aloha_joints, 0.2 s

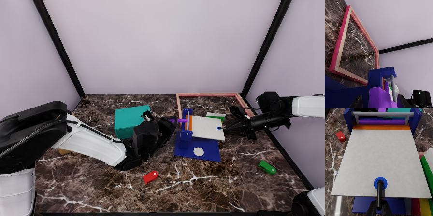R joints 4 89 53 -40 -57 -75, 288 -257 137, 12 84 -52, 99 -15 0, 6. L joints -63 117 58 53 -29 -77, 320 -39 157, 83 -55 -12, -5 -28 96, 42. Camera -89 1 581, 76 1 -65, 0 -100 -1
[-1.098, 2.048, 1.008, 0.919, -0.507, -1.349, 0.46, 0.071, 1.561, 0.921, -0.704, -0.998, -1.304, 0.07]

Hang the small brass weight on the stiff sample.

[-1.098, 2.048, 1.008, 0.919, -0.507, -1.349, 0.46, 0.073, 1.571, 0.918, -0.695, -0.993, -1.303, 0.00]
